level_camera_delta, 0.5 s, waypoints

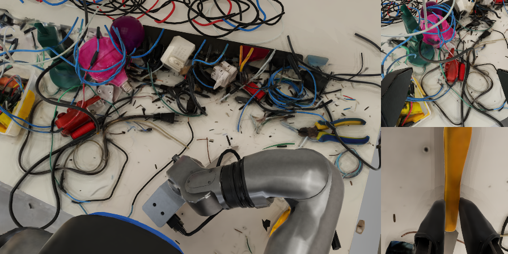R -2 674 87, 1 100 -2, -70 2 72, 13. L -327 458 190, 62 58 53, 67 -3 -74, 82. Camera 696, 0 95 31, 100 0 0

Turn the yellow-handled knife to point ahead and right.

R500508501501499500487 L500500500
